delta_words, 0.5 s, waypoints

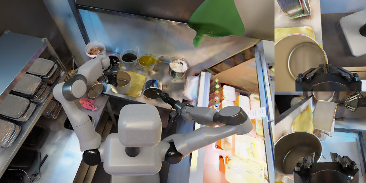R 158 1060 617, -64 24 73, -25 -96 11, 43. L -162 1062 664, 21 98 -4, -30 2 -95, 5. Camera 1243, 0 86 50, 100 0 0

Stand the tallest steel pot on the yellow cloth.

R right 0 open 1 L right 33 down 37 away 46 tipaway 1 cw 1 close 5
